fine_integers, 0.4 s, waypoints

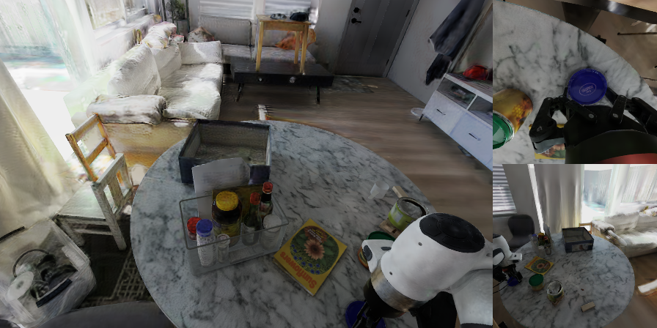R 336 54 -1, 0 0 -100, -17 99 0, 89. Camera 361 420 600, 59 -51 -63, -61 -79 7
33568,5449,-115,2645,-31290,-12,8860

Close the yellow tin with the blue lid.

32691,5242,285,2624,-31286,67,8860
